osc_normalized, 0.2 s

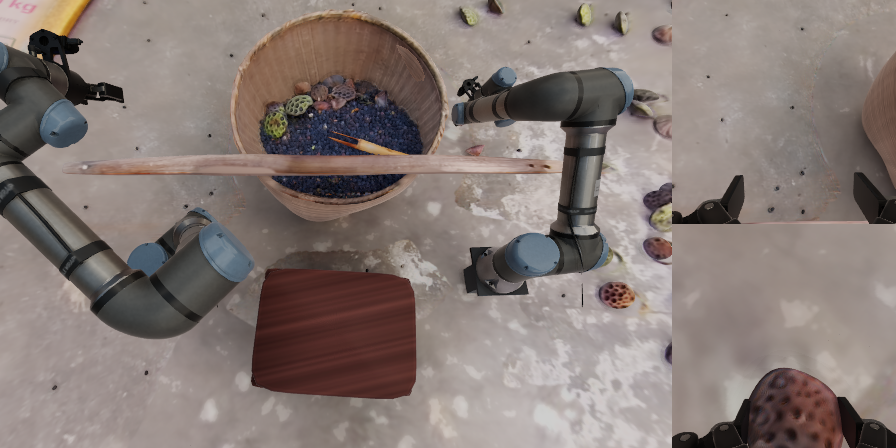R 701 -550 54, 16 16 -97, 68 -74 -1, 70. L 374 579 619, 47 0 -88, 1 -100 1, 88. Camera -227 19 1324, 34 -1 -94, -3 -100 0

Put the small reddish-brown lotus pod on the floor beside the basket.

[0.001, 0.001, -0.062, 0.000, 0.000, 0.000, 0.31, 0.000, 0.000, 0.000, 0.000, 0.000, 0.000, -1.00]
